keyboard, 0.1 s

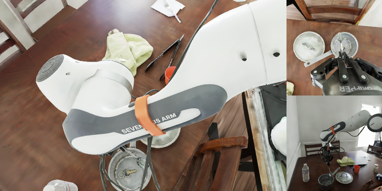R -66 619 140, 33 92 -22, -52 -2 -85, 12. Camera 825, 0 89 46, 100 0 0

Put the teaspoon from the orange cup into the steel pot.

> a2 f1 s4 x11
